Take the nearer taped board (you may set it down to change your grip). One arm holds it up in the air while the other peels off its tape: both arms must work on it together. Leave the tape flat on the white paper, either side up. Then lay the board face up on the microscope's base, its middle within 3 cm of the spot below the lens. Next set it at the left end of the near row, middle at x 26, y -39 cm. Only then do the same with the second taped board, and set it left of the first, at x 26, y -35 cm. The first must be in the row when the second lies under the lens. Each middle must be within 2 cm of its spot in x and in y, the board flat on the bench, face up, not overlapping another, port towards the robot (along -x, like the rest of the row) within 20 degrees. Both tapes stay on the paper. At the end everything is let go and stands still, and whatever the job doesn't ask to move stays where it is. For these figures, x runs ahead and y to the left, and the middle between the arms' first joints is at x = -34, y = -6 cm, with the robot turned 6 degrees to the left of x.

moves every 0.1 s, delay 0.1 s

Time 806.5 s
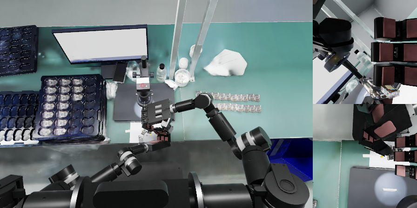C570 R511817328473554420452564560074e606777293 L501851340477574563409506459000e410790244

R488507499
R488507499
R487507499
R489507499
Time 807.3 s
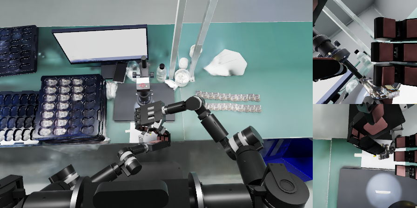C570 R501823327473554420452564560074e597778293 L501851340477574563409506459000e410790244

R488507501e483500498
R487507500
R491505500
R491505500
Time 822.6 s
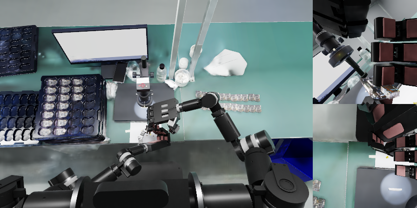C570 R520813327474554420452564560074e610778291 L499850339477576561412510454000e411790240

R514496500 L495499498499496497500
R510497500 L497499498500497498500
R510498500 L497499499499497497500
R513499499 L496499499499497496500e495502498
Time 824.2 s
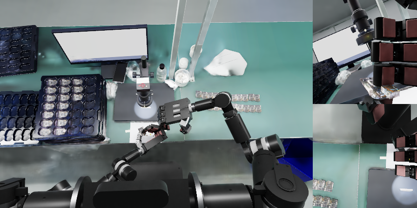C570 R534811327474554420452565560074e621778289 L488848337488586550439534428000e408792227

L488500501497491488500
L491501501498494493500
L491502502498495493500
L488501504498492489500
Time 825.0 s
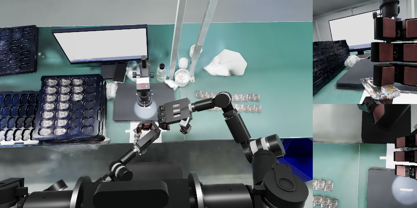C570 R534811327474554420452564560074e621778289 L479849339504590544466543416000e402794227

L491502505498495492500
L489502507497494489500
L491502506498496492500
L491502507498496492500
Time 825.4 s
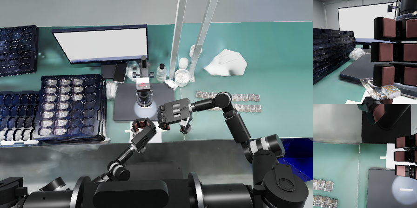C570 R534811327474554420452564560074e621778289 L475850341513590541480543412000e398795230

L490503507497494489500
L491501506498495491500
L492502507497496491500
L490503509495495488500
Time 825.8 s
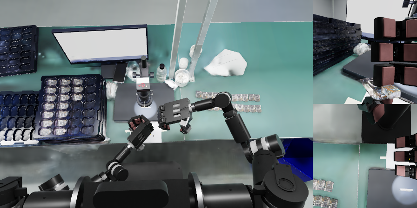C570 R534811327474554420452564560074e621778289 L471851343524589539493542410000e395796233

L493502506497497492500
L494502506497497492500
L492503509494495488500e500500503
L491503511494494487500e501499504
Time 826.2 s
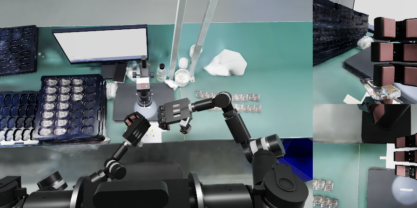C570 R534811327474554420452564560074e621778289 L468852346536586535505536407000e392796237

L492504511494494488500
L495503508496497493500
L495502509496497493500
L495504511494496489500
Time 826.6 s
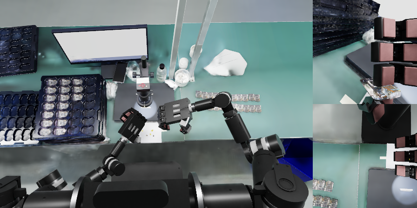C570 R534811327474554420452564560074e621778289 L465853350547582532517527405000e392796239

L495503509496497492500
L495503509496497493500e503499503
L495504511494496490500e505498504
L496503510495497492500
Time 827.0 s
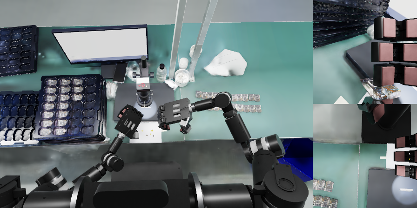C570 R534811327474554420452564560074e621778289 L463855354557577528525516405000e392795242

L497503511495497493500
L497504512494497492500
L497503510495497492500
L498503510498498496500
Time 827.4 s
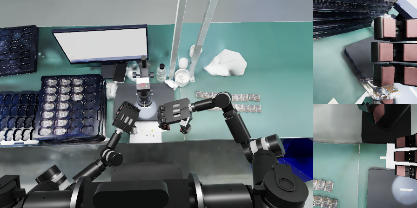C570 R534811327474554420452564560074e621778289 L462857358566571525531505405000e392795245

L500503510
L501501509
L501501508e509497504
L501502508e510497504
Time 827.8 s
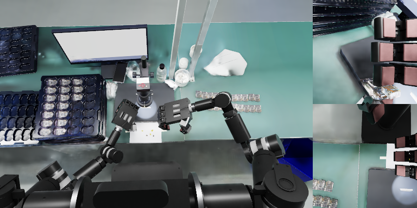C570 R534811327474554420452564560074e621778289 L461858362567570525532503405000e393794249

L501502506
L501500504
L500500504
L500501505
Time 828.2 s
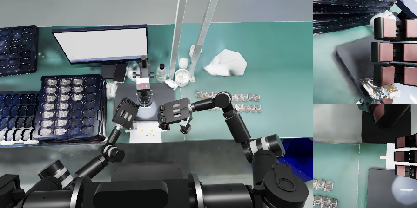C570 R534811327474554420452564560074e621778289 L462859364567570525532504405000e396793251

L501501505
L501500504
L501500504
L500501504
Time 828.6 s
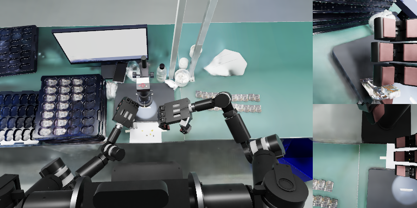C570 R534811327474554420452564560074e621778289 L462859366567570525532504405000e397792253

L500501504e508498500
L501500503e509498498
L500501502
hold
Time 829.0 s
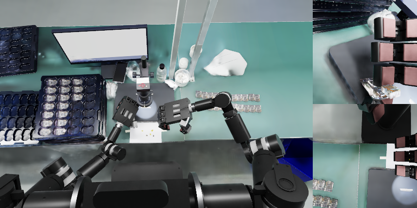C570 R534811327474554420452564560074e621778289 L462860367567570525532504405000e399791253

L500500502
L501500502
L501500503
L500500503
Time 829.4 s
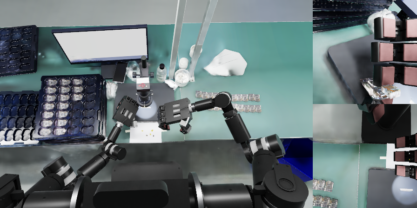C570 R534811327474554420452564560074e621778289 L462860368567570525532504405000e400791254

L500500503
L501500502
L501500502e507498499
L500500503e508498499
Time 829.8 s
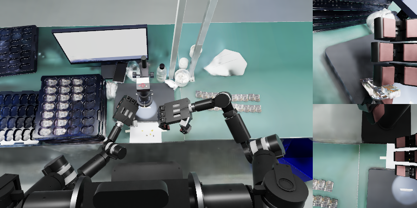C570 R534811327474554420452564560074e621778289 L462860369567570525532504405000e401790255

hold
hold
hold
hold
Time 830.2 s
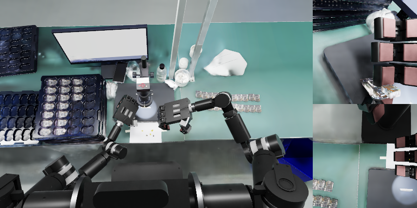C570 R534811327474554420452564560074e621778289 L462860369567570525532504405000e402790255

hold
L500501501
L500502501
L501502501
hold
L500501501
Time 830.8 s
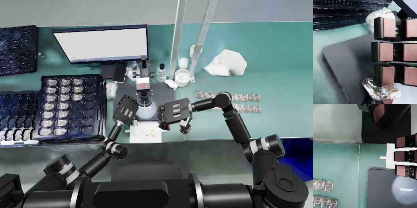C570 R534811327474554420452564560074e621778289 L462861370567570525532504405000e403789256

L500502501
L500501501500500500514
L500500500500500500510
L500499500500500500511
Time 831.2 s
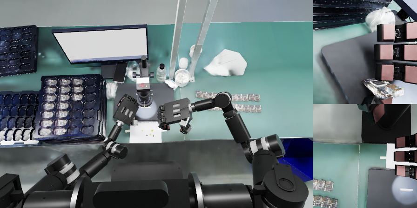C570 R534811327474554420452564560074e621778289 L462861370567570525532504405011e404789256

L499499500500500500506e504499497
Le505499497
hold
hold
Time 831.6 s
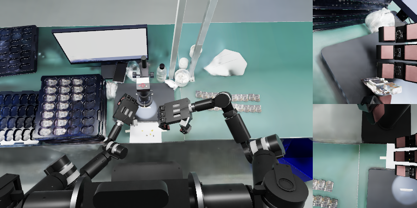C570 R534811327474554420452564560074e621778289 L462861370567570525532504405018e405789256

hold
hold
L501499499500500500510
L501498499500500500510
L500498498500500500514
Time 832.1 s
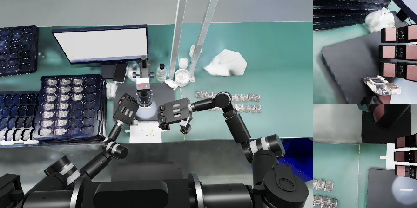C570 R534811327474554420452564560074e621778289 L462860370567570525532504405028e405789255

L501497498500500500511
L500497496500500500513
L499498495500500500510
L499499493500500500511
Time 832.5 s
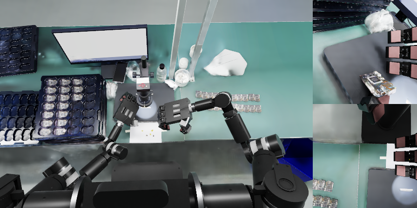C570 R534811327474554420452564560074e621778289 L463859369567570525532504405050e404790253

L499499492500500500508
L499500490499500500510
L500500489499500500508
L501500488500500500507
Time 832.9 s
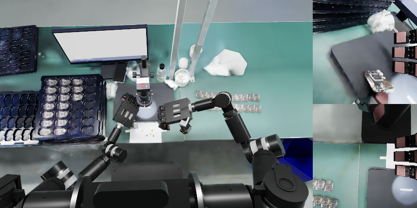C570 R534811327474554420452564560074e621778289 L463859365567570525532503405066e402791249

L501500488500500500505
L500500491
L500499492
L500498492
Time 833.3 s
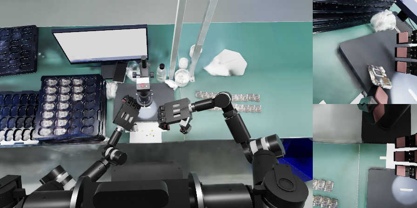C570 R534811327474554420452564560074e621778289 L463858360567570525532503405071e401793244

L499498492
L499498493
L499499493
L499500496
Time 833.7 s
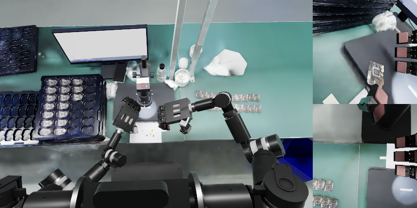C570 R534811327474554420452564560074e621778289 L463857357567570525532503405072e401793240

L498497494
L497493491
L497494488
L497494488
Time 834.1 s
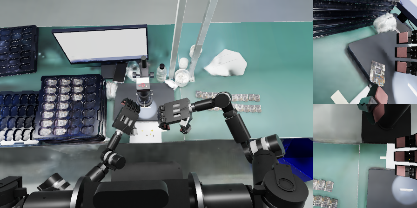C570 R534811327474554420452564560074e621778289 L463855354567570525532504405072e400794236

L498496493
L499500498
Le496501502
hold
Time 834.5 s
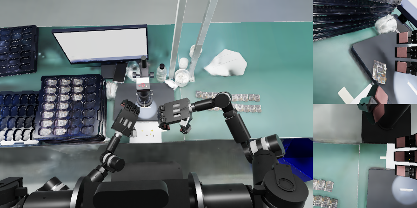C570 R534811327474554420452564560074e621778289 L462854352567570525532503405072e399794232

hold
hold
hold
hold
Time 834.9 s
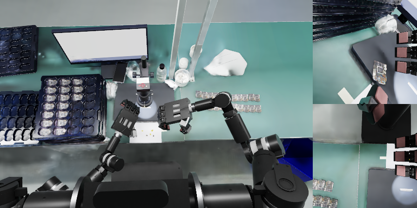C570 R534811327474554420452564560074e621778289 L462854352567570525532503405072e398795233

hold
hold
hold
R497502499500502500506 L498496496500500500510
R494504498500504500506 L497492491500500500510
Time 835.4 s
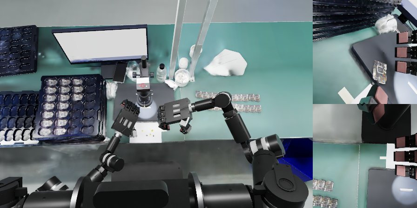C570 R534811327473554420453564560077e621778288 L462854351567570525532503405075e398795232

R494505498501504501500 L497492489
R494506498501503501500 L498492489
R494506497501503500500 L498492489
R493505497501504501500 L497492489
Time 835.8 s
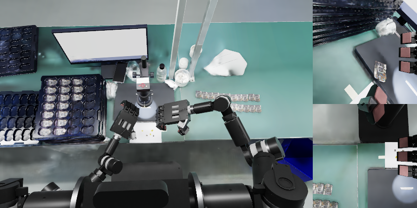C570 R531813326468555423456563563080e621780285 L461850347567570525532504405081e397795226

R493505497500504501500 L497492489
R494506497500504501500 L497493489501500499500
R492507497501505501512 L497491492501500499507
R490508496501506501512 L497489495500500500507
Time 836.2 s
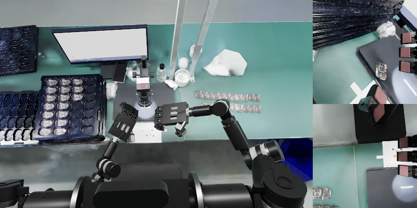C570 R528815325462555426459562567084e621783281 L460846343567569525532504405084e397794220

R489508496502505501500 L497487496
R489508496501505501500 L497487496
R490508495501506501500 L497488496
R490508495501506501511 L497488496500500500508
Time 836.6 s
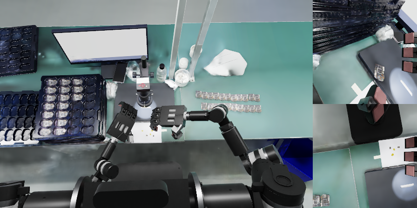C570 R524819324455556430464560571092e620786275 L459840341567570525532504405087e397794216

R490509496501506501511 L498488496500500500507
R489509496502506502500 L498488496
R489508495501506502500 L497487496
R490508495501506501500 L497488496
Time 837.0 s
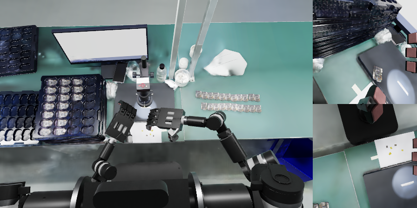C570 R519822322447556436470558576103e619789268 L458835340567570525532504405094e399793212

R491507497501504501509 L497488497500499500508
R493506496500503501509 L496488498500499500508
R493505497501504501500 L496488499
R493505497501504501500 L495487499
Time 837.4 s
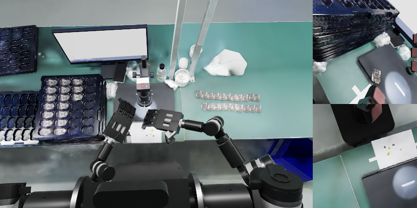C570 R516825321442556441475556579112e617791263 L456830339567570526532504405102e401791208

R493505497500504500500 L495487499
R493505497501504500500 L496487499
R493505497501503501500 L496487499
R494505497500503501500 L496488500
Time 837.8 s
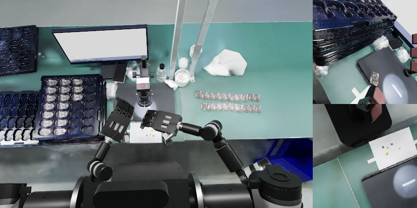C570 R513827320438557445479555581112e616793258 L454824338567570526532504405101e403790206

R493505498501504501505 L496488500500500500507
R493505497501504501505 L496488499500500500507
R493505496500504501500 L495487499
R493505497501504501500 L495487499
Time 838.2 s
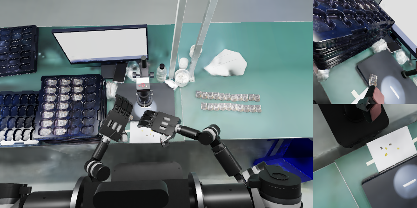C570 R510830318434556450483554582117e614794254 L452818338567570526532504405108e404789204

R493505497501503501500 L496488499
R493506497500503501500 L496488499
R493505498501503501500 L496488499
R494504497501503500500 L497489500
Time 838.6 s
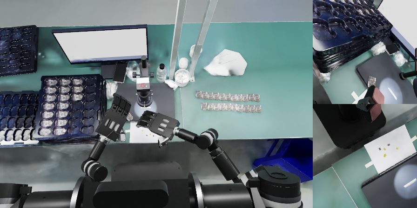C570 R508832318431556454487553584117e611795249 L450813338567570526532504405108e406788203

R496503497 L498493500
R496503499500502501500 L497494499500500500510
R495504499500503501500 L496494499499500500510
R495504497500503501500 L496494499e507496497
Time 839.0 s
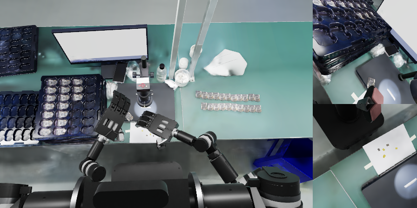C570 R506833317429556457490552585117e609796246 L449810338567570526532504405116e407787202

R495503498501503501500 L496494500
R496503498 L497495499
R496502498500501500500 L497495499
R497502499500502500500 L498496500
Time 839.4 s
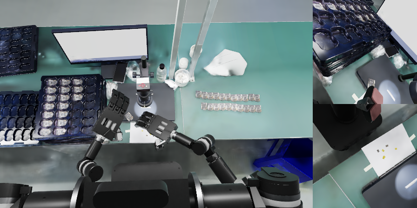C570 R504835316427555460492551586117e608796243 L447807337567570525532504405118e409786201

R497502499 L498496500
R497502499500501501500 L498496499
R497502499501502501500 L498497499
R498502499 L498497500
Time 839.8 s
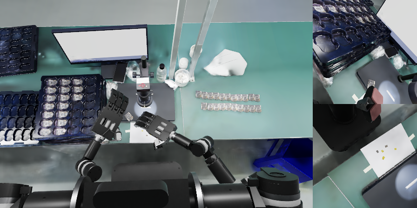C570 R503836316426555462494551586117e606796241 L446806337567570525532504405118e410786201

R498501498 L498498500
R498501499 L499498500
R498501499500501500500 L499498500
R498501499 L499498499
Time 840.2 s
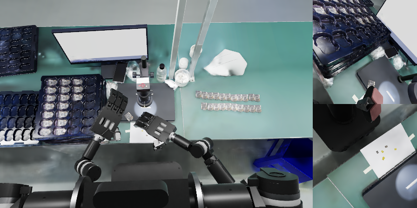C570 R502836315425555463495550586117e606796239 L446805337567570525532504405118e410786201

R498501499 L499498499
R498501500500501500500 L499498500
R498501500 L499498500
R498501499 L499498500
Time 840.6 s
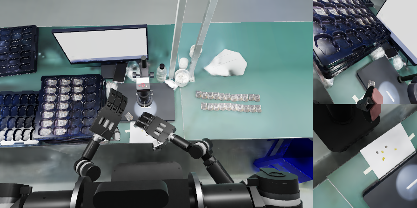C570 R501837315425555464496550586117e604796238 L445804337567570525532504405118e410786201

R499501499500501500500 L499498500
R499501499 L499498500
R498501500500501501500 L499498499
R498501500 L499498499
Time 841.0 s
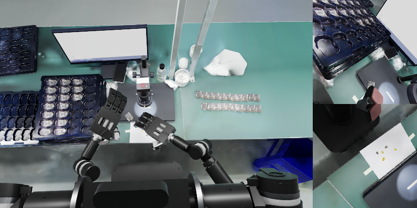C570 R501837315424555465497550586117e604797237 L445803337567570525532504405118e410786201

hold
hold
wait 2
R496502500500501501500e497500498
R487506500499503503500e492500500
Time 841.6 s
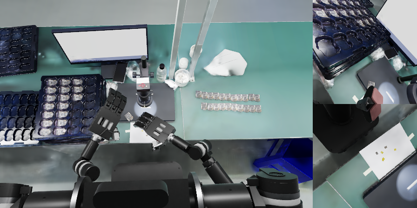C570 R500837315423554466497550586117e603797237 L445803337567570525532504405118e410786201

R475510500496506505500e487500503
R465514500496508506500e481500505
R459516498497508507500e477499505
R454516496497507509500e475499505
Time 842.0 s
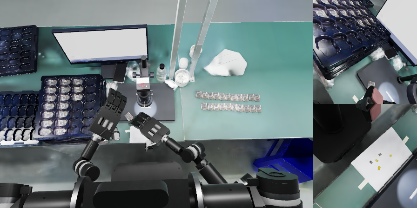C570 R488843315416546472502555584117e597796238 L445803337567570525532504405118e410786201

R454514495498507509500e474498506
R457511493499507509500e475497505
R461508492500505508500e478497505
R469505492502503506500e480496503
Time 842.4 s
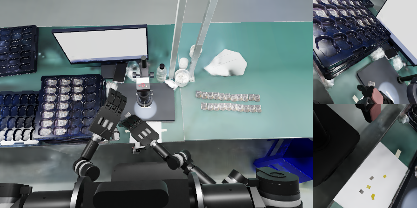C570 R470848312408533480503558581117e587796239 L445803337567570525532504405118e410786201

R477502494502502504500e484497502
R487501496501501502500e491498502
R495500499e497499501
hold
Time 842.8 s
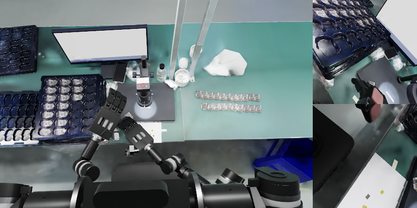C570 R462849309405528484502556583117e581795240 L445803337567570525532504405118e410786201

hold
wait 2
R500506501
R501512502
R501513503500499500500
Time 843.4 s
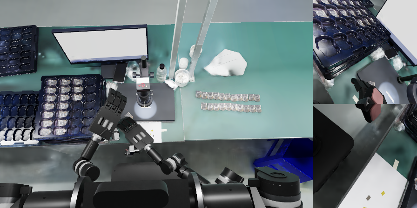C570 R462851310405528484502556583117e581794241 L445803337567570525532504405118e410786201

R501508502
R501508502
R502512502
R502509502
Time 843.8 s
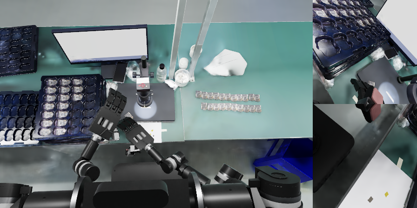C570 R462855311405527483502557582117e581794245 L445803337567570525532504405118e410786201

R502504502
R504501503
R506501505
R506501509500504500500
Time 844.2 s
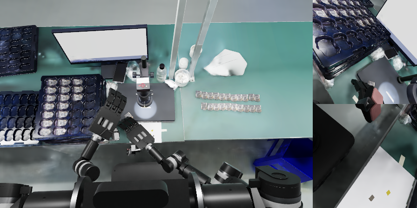C570 R463857312405527483501556583117e581794246 L445803337567570525532504405118e410786201

R504500512500508500500
R501500507499505500500
R502500507499504500500
R505500511500507500500e489497489
